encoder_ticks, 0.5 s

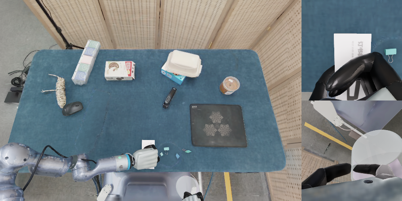R joints -22 -105 -26 -80 -104 88 -87, 66 -230 3, 22 -31 -92, 83 56 0, 1, tips 5 101 102, -10 109 137, -18 87 88, -34 86 78, -50 86 70. L joints -61 -91 -2 -97 89 31 57, 252 -15 39, 21 1 -98, 0 -100 -1, 53, tips -8 91 121, 4 134 142, 15 84 91, 30 86 78, 46 87 67. Camera 226 -29 851, 34 0 -94, 1 -100 0
1802,857,1754,1143,862,3053,1060,1,5,101,102,-10,109,137,-18,87,88,-34,86,78,-50,86,70,1353,1015,2031,942,3059,2404,2696,53,-8,91,121,4,134,142,15,84,91,30,86,78,46,87,67

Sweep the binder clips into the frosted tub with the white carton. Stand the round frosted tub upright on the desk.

1791,770,1773,1319,881,3046,1156,0,5,101,103,-10,110,137,-18,87,88,-34,86,78,-50,86,70,1249,903,1951,992,2814,2360,2857,7,-8,91,122,4,134,142,15,84,91,30,86,78,46,87,67
